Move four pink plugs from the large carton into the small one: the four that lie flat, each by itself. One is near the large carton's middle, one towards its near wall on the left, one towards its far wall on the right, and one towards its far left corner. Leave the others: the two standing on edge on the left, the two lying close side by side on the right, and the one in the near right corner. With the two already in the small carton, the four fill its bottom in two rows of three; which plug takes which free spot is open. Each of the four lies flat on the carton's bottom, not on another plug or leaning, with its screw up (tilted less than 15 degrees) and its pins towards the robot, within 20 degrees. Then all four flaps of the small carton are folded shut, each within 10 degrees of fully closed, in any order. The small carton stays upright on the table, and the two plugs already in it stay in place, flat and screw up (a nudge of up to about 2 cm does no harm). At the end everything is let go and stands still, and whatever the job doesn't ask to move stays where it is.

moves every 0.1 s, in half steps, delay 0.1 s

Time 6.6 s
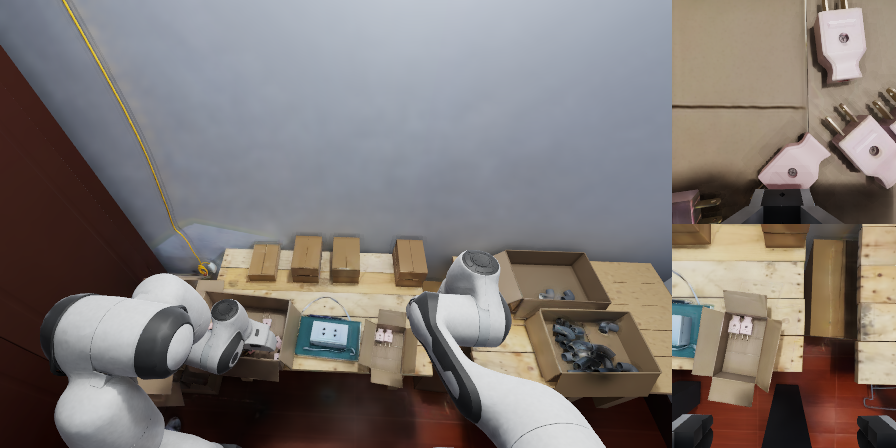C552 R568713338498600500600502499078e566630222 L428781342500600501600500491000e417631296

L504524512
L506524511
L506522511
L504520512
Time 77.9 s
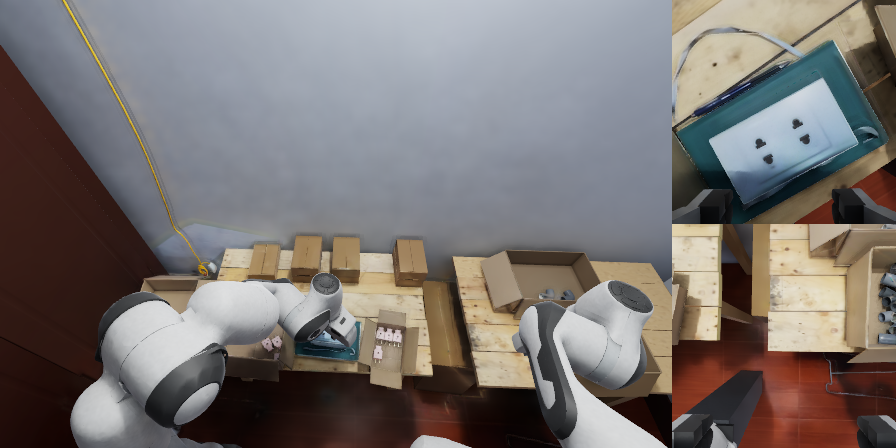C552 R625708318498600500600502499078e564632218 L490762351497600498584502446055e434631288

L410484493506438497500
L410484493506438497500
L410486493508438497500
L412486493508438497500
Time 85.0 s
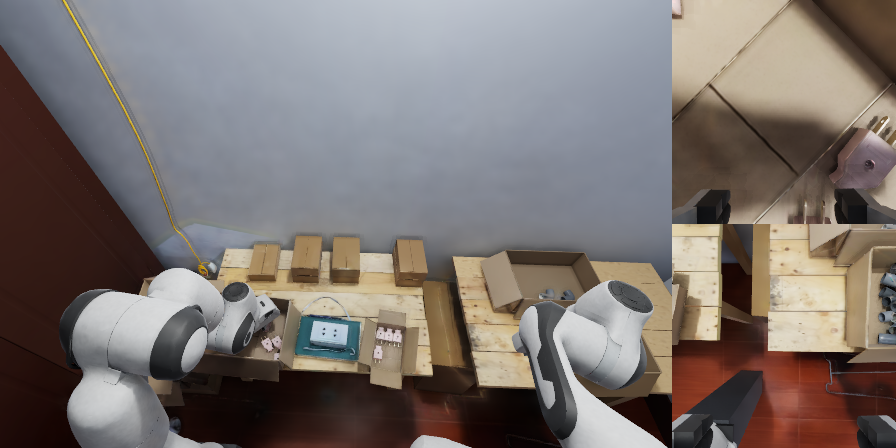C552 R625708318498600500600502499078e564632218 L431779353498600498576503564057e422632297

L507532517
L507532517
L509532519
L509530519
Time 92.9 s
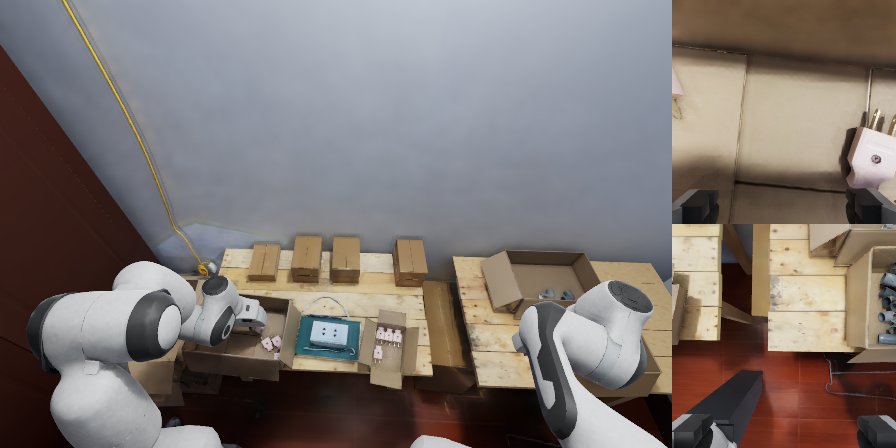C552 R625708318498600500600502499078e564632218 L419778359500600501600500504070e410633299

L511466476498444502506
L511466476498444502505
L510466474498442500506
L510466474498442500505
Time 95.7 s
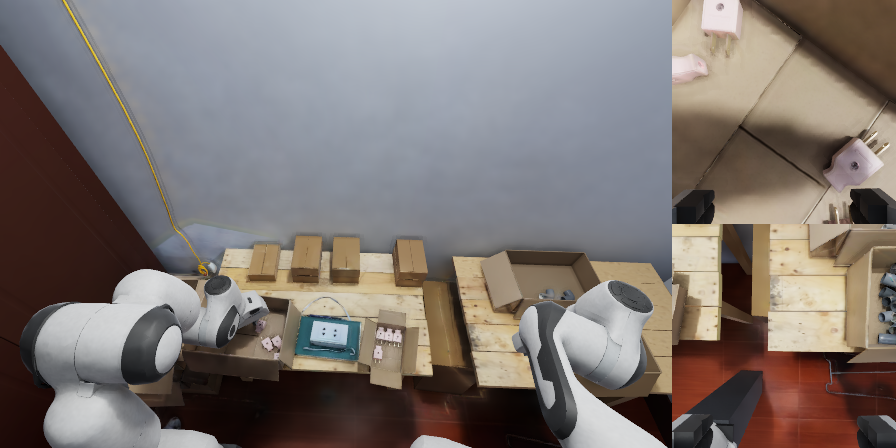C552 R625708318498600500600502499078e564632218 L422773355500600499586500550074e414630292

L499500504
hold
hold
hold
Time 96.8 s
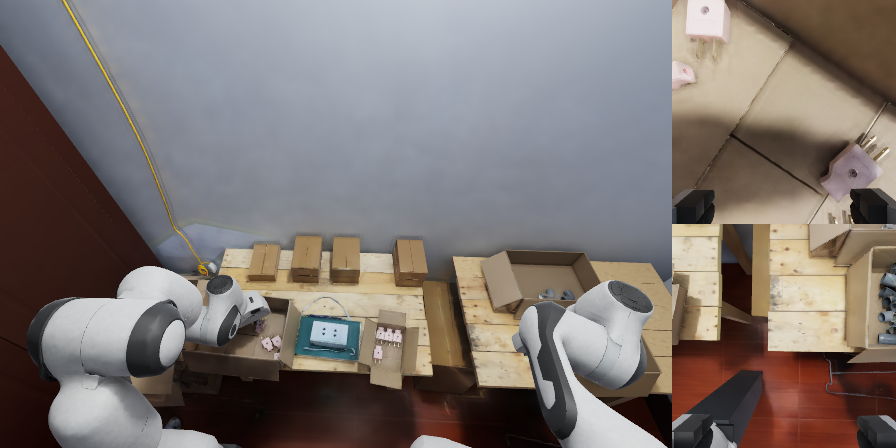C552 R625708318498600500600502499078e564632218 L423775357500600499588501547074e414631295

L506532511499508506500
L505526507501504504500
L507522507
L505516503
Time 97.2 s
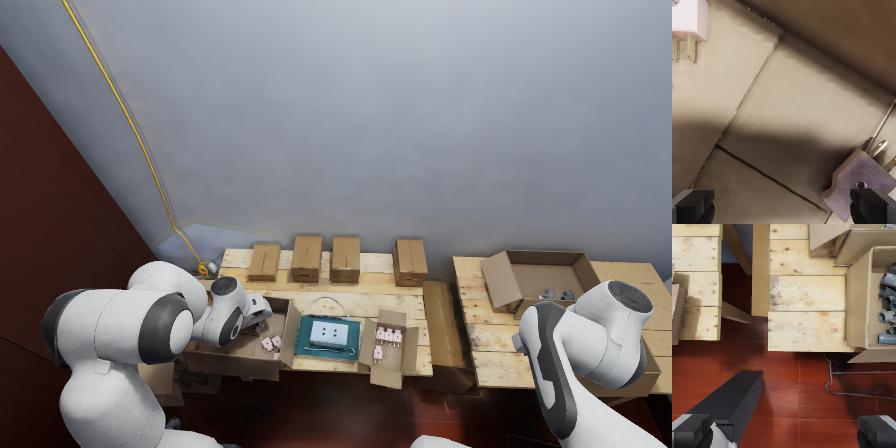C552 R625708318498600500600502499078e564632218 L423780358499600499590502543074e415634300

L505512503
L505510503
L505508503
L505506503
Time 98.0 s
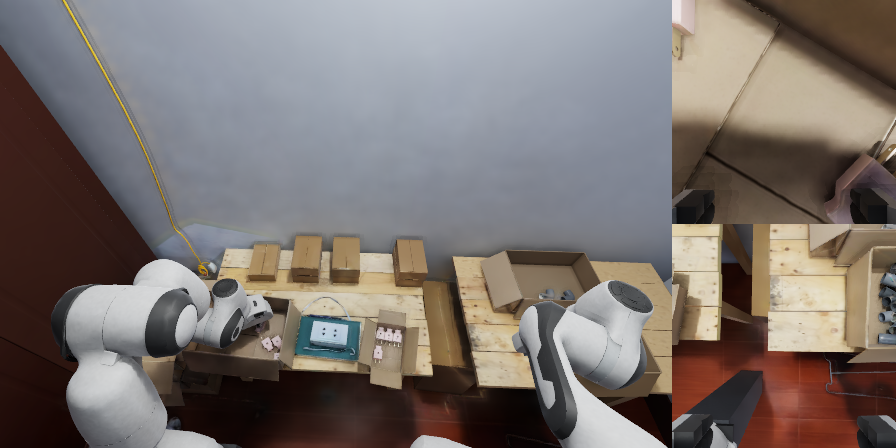C552 R625708318498600500600502499078e564632218 L423782358499600499590501543074e415635303

L504506501
L504506499
L504506499
L502506500
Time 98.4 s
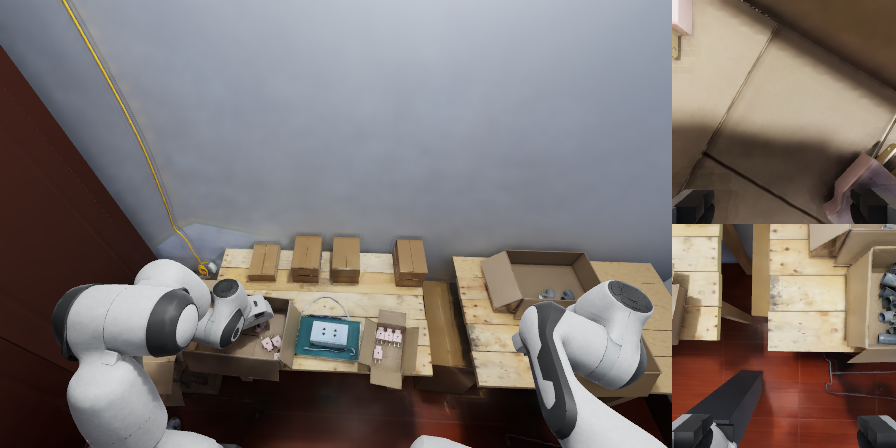C552 R625708318498600500600502499078e564632218 L423783359498600499591502542074e415636304

L502506500
L502506500
L502506500
L501508494
L500508486
L498508484498500502500
L495508481498504502500
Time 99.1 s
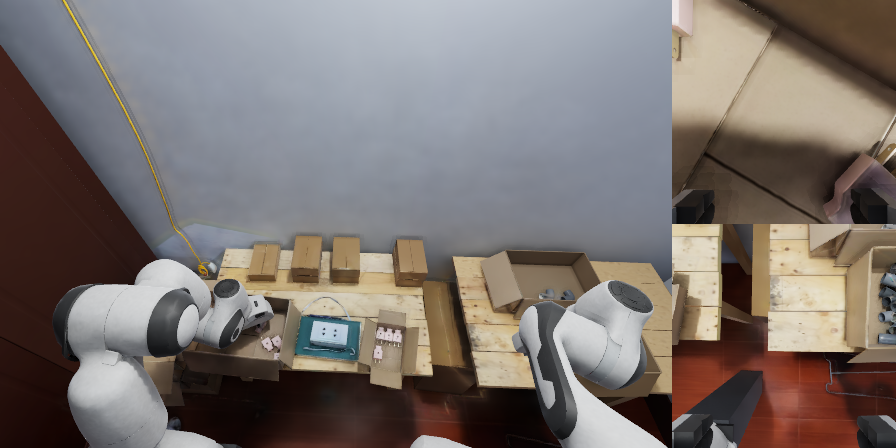C552 R625708318498600500600502499078e564632218 L423783359498600500591502542074e415636304

L493508477498508500500
L490508475498510500500
L486508472498516500500
L481508470496524501500
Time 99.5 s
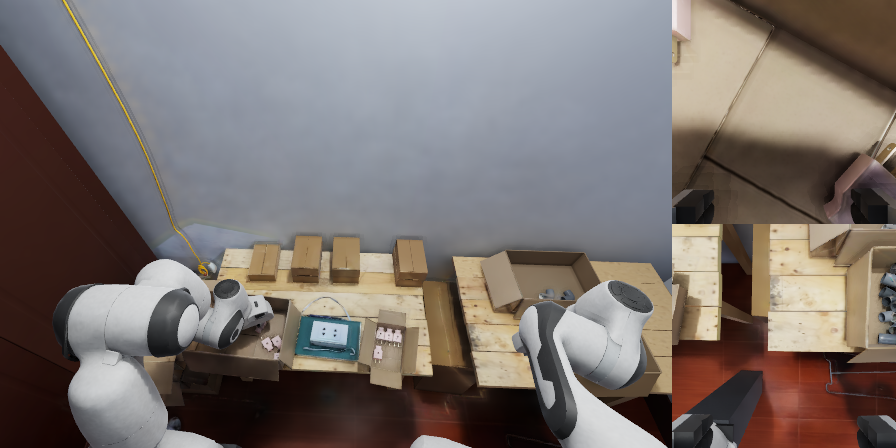C552 R625708318498600500600502499078e564632218 L423783359497600501592502540075e415636304

L476510471496532501500
L472510472494536501500
L471510470494540501500
L471510470494540501500
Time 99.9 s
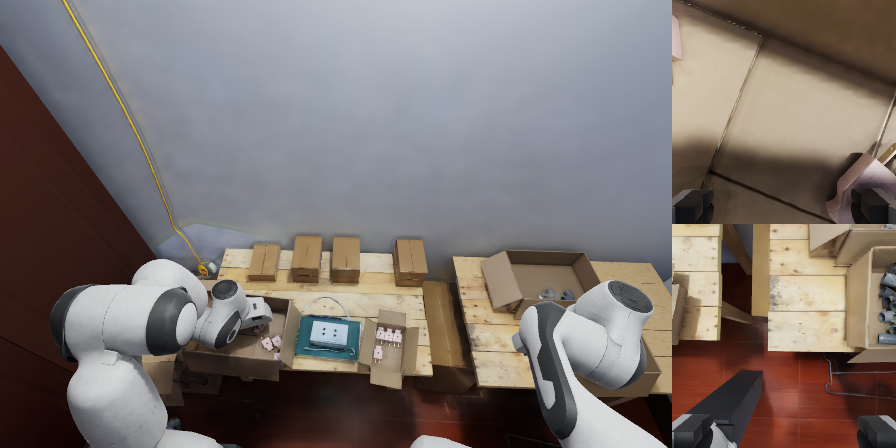C552 R625708318498600500600502499078e564632218 L421782359497600502596502526075e414636304

L475512469494542501500
L478510473494542499500
L482510474494542499500
L482510474494542499500
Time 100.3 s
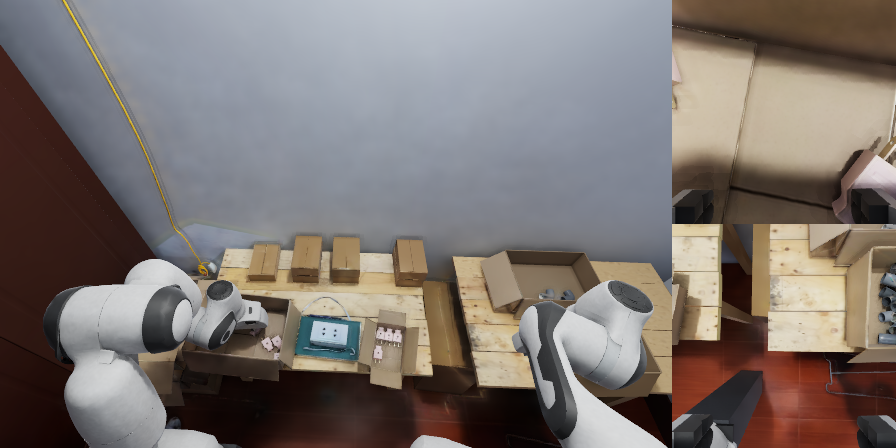C552 R625708318498600500600502499078e564632218 L418783359497600502600503507076e412636304

L484510476496542499500
L484506476496542499500
L487506478496542499500
L487508478494542501500
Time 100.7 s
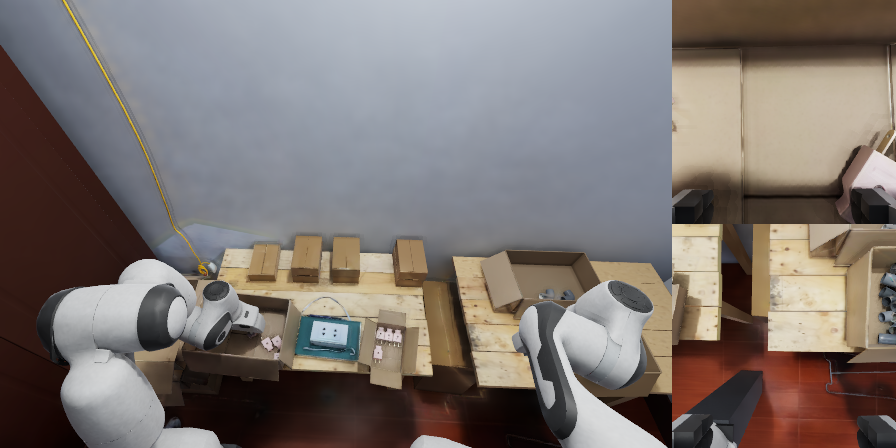C552 R625708318498600500600502499078e564632218 L415783359497600503599503487076e410636304

L487510480496542501500
L489512479496542501500
L489510479496542499500
L489512479494544499500
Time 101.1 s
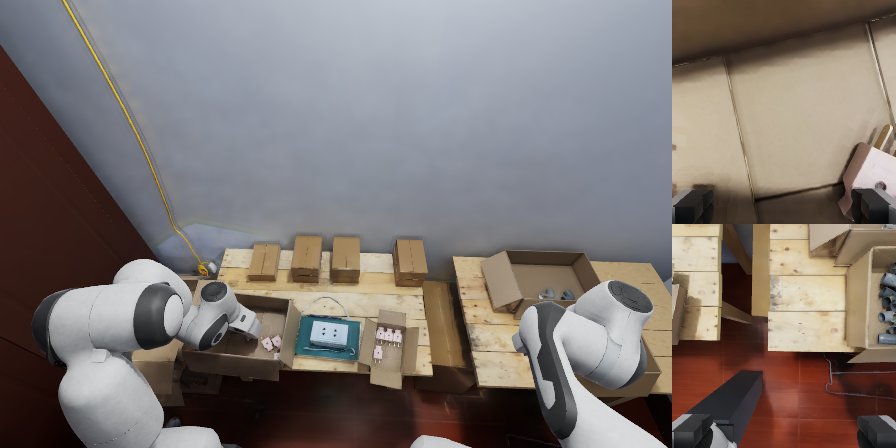C552 R625708318498600500600502499078e564632218 L414783359497600503594504467076e408636304

L489512477494544499500
L489510477494542499500
L491510479494530499500
L495510479494520499500
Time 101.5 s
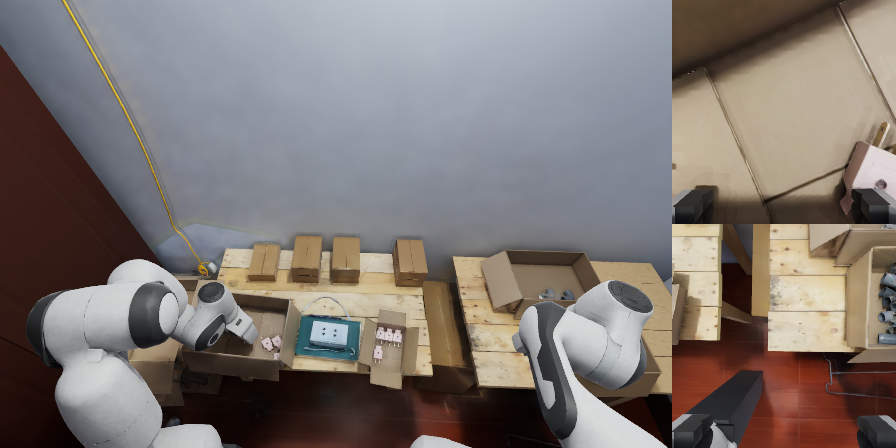C552 R625708318498600500600502499078e564632218 L413783358498600504586504449076e406636304

L497510478494512501500
L497510480494508501500
L500500500500500500500
hold
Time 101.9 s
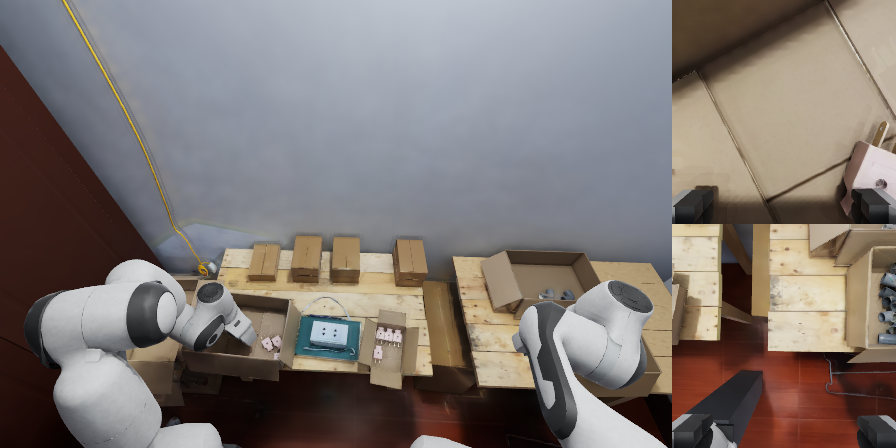C552 R625708318498600500600502499078e564632218 L413783358498600504584504445076e405636304

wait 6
L500486500498502500500
L500472500494504501500
L504456497494498501500
L506440497496494501500
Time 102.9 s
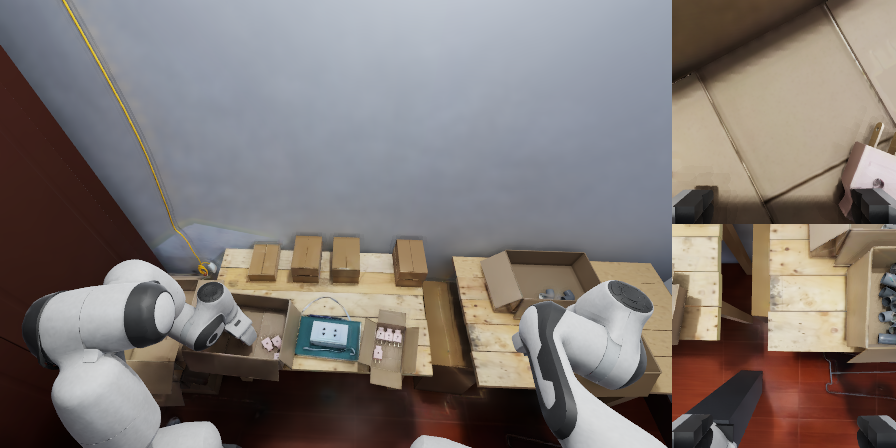C552 R625708318498600500600502499078e564632218 L413783358499600503584503446076e404636303

L505440495498480502500
L506446489499468504500
L508456483497458505500
L515466476496450503500
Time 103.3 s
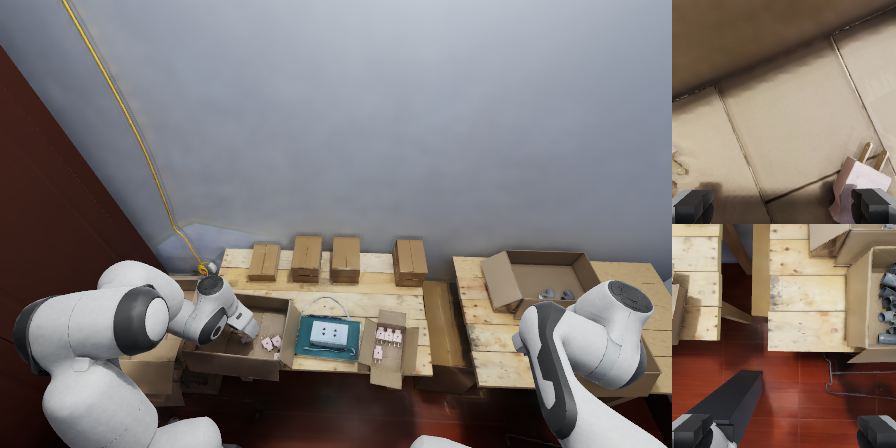C552 R625708318498600500600502499078e564632218 L414778361500600502589501455076e404634300

L520470473496448503500
L524472472498448502500
L523472474498448502500
L519470475498446502500
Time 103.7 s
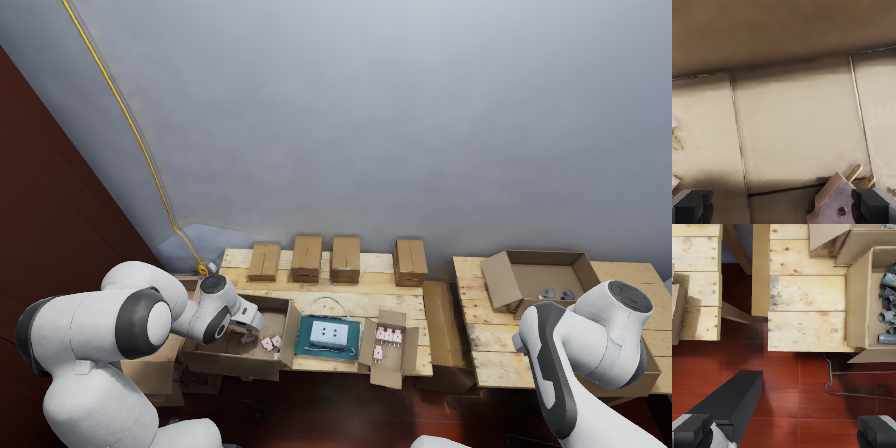C552 R625708318498600500600502499078e564632218 L417778360500600501598500479076e406633299

L515470476498446502500
L514468474498446502500
L514468474498446502500
L516468473498446502500
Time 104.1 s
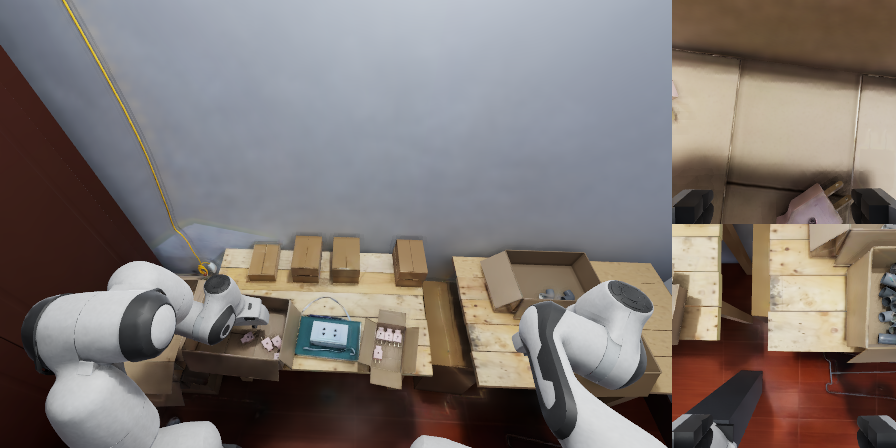C552 R625708318498600500600502499078e564632218 L420778360501600501600499506076e408633299

L516468473498446502500
L516470473498448502500
L511470476498462502500
L509470476498462502500
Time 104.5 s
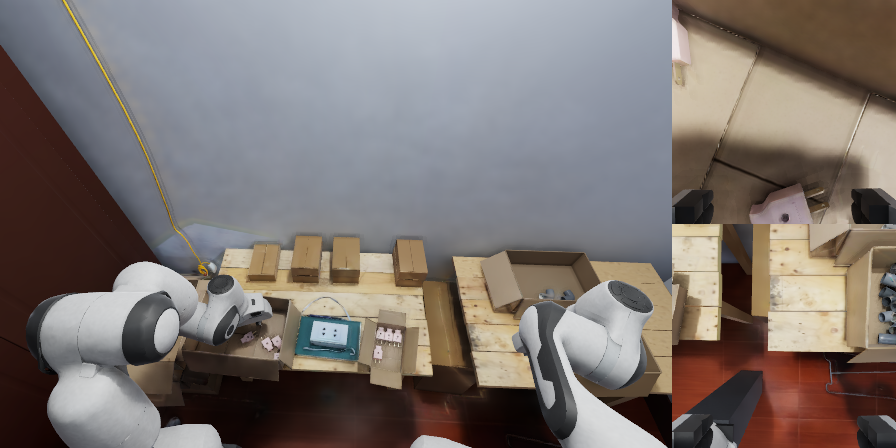C552 R625708318498600500600502499078e564632218 L423777359501600501595499532076e410633299

L511470476498458502500
L507470477498466502500
L504472475498480502500
L500472476498490502500
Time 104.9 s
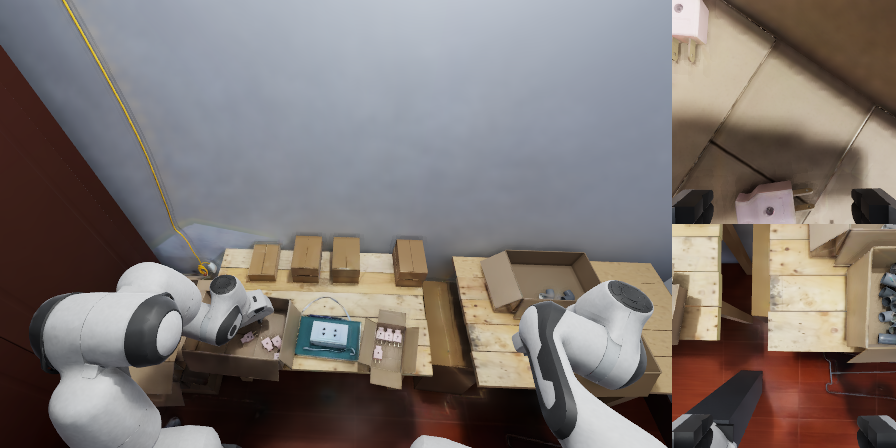C552 R625708318498600500600502499078e564632218 L425777359501600501588499548076e411632298

L498472476498494502500
L497472478
L499472478
L499472482
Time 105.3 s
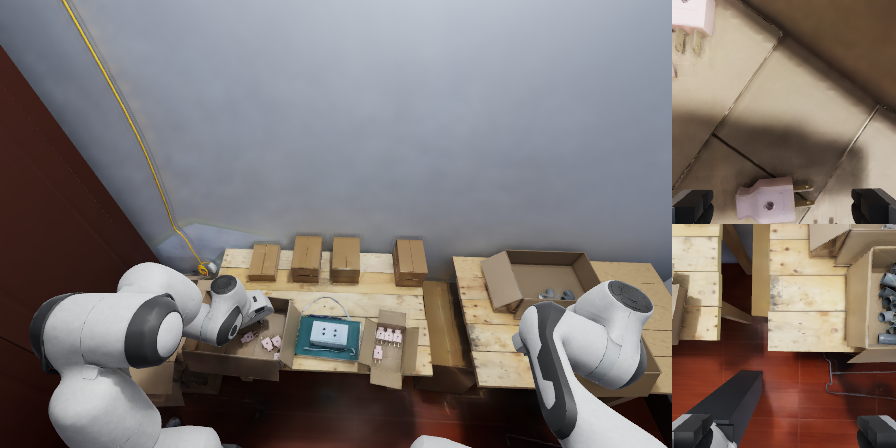C552 R625708318498600500600502499078e564632218 L425777358501600499586500551076e412632297

L499472492
L498478500
L497486505
L497496507
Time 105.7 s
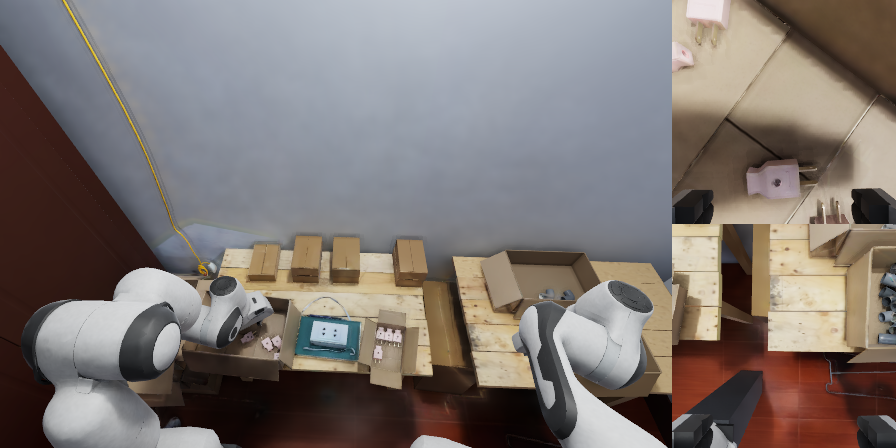C552 R625708318498600500600502499078e564632218 L425773355500600500586500552076e413630293

L497504505
L499508504
L501508504
L501508504
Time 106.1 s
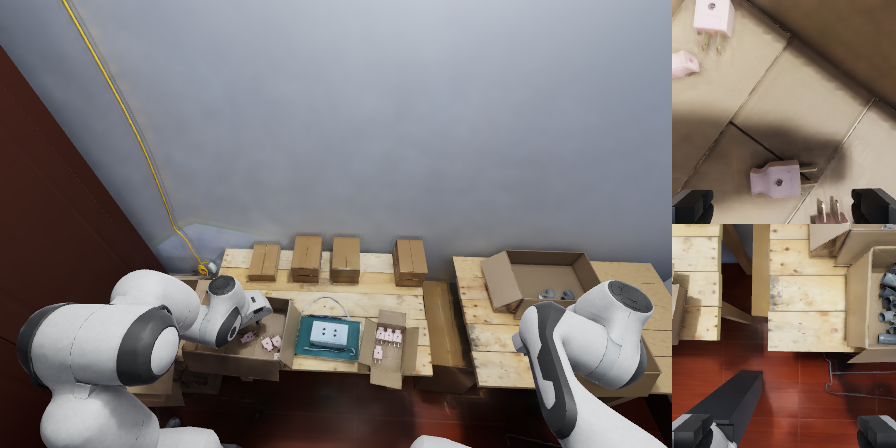C552 R625708318498600500600502499078e564632218 L425772356500600500586500551076e413629292

L501508504
L501508504
L501508504
L501508504
L501506504
L501504506
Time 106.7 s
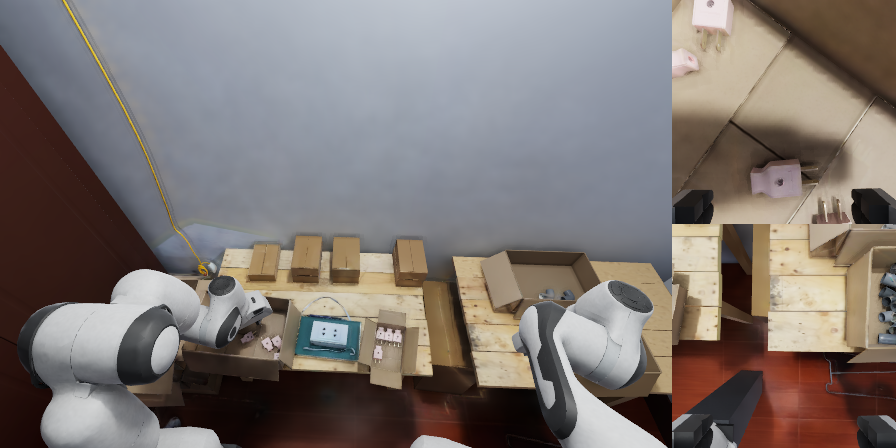C552 R625708318498600500600502499078e564632218 L425773355500600500586500551076e413629292

L501502508
L501500508
L501500506
hold
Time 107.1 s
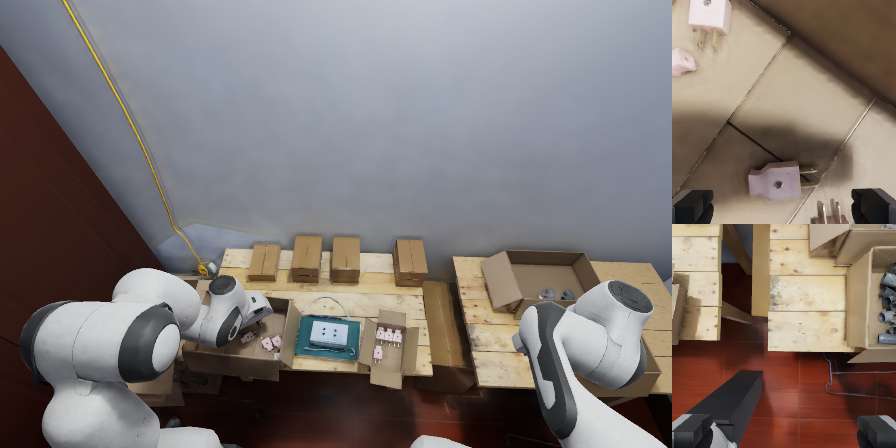C552 R625708318498600500600502499078e564632218 L425773356500600500586500551076e413630293

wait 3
L505514493500496500500
L510528486500490502500
L512542484500486502500
L512548482500486502500
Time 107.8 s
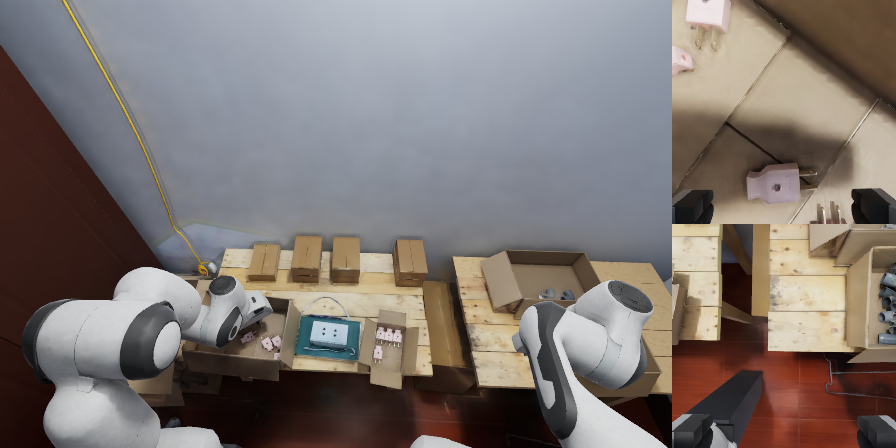C552 R625708318498600500600502499078e564632218 L425775356500600500585500553076e413631295

L510538484500490502500
L506534489502494502500
L505526495
L504522497
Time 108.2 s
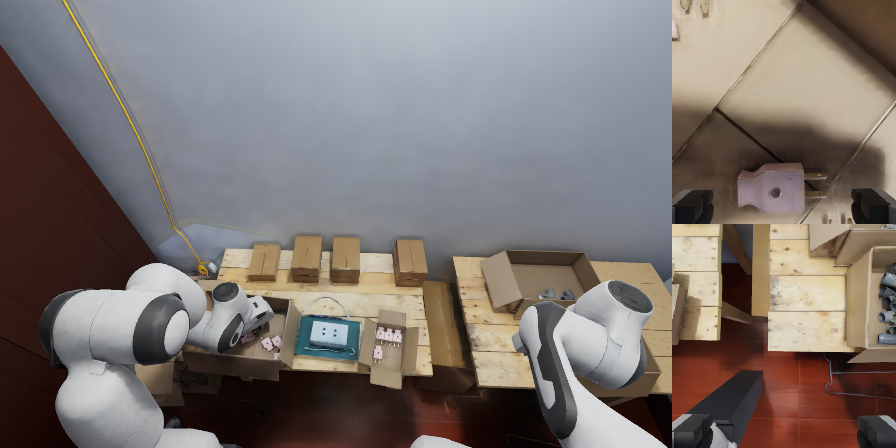C552 R625708318498600500600502499078e564632218 L426781354501600499583500556076e413633300

L504516499
L506516499
L506516501
L507512503
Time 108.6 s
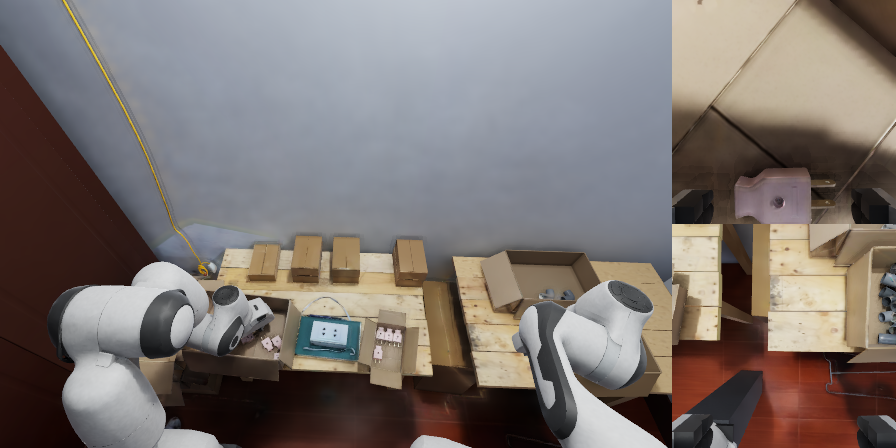C552 R625708318498600500600502499078e564632218 L426783353501600499583500556076e414635303

L507512503
L505510503
L504508501
L504506501
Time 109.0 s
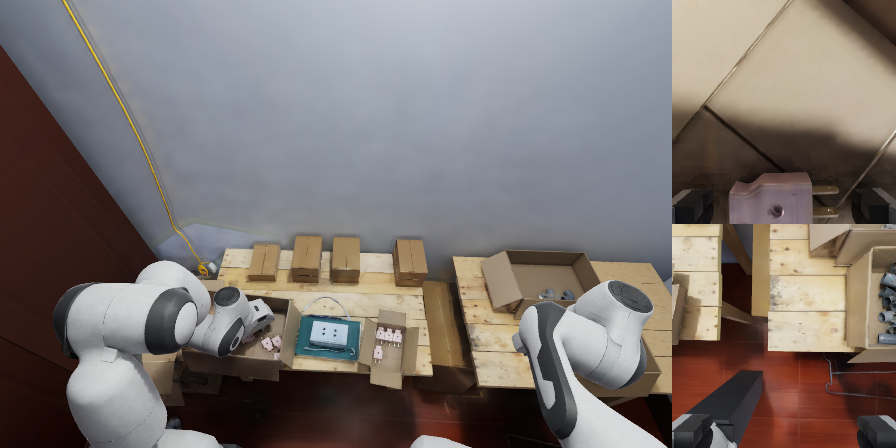C552 R625708318498600500600502499078e564632218 L426785354501600499583500556076e414636305

L506504501
L506502501
L506500501
L506500501
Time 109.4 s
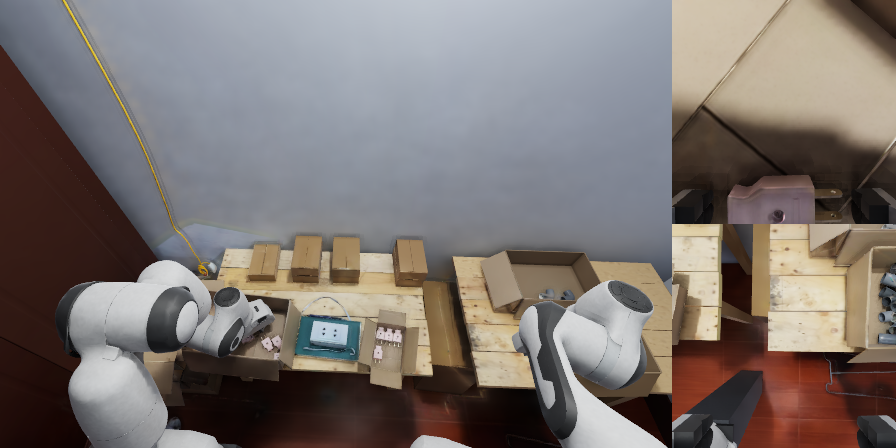C552 R625708318498600500600502499078e564632218 L426786354500600499583500556076e414637306

L504500501
hold
hold
hold
